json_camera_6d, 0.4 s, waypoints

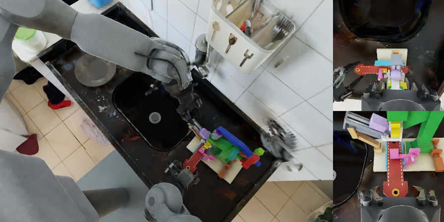R 95 230 832, 32 -7 94, 76 62 -22, 73. L 115 36 769, 38 59 71, 65 -71 25, 41. Camera 1080, 0 -34 -94
{"right": {"position": [0.095, 0.230, 0.832], "rotation": [0.567, -0.786, -0.247, 0.758, 0.615, -0.216], "gripper": 0.073}, "left": {"position": [0.115, 0.036, 0.769], "rotation": [-0.655, -0.369, 0.659, 0.654, -0.714, 0.250], "gripper": 0.041}}

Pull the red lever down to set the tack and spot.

{"right": {"position": [0.091, 0.231, 0.818], "rotation": [0.568, -0.785, -0.247, 0.757, 0.616, -0.217], "gripper": 0.074}, "left": {"position": [0.115, 0.036, 0.769], "rotation": [-0.655, -0.370, 0.659, 0.655, -0.714, 0.249], "gripper": 0.042}}
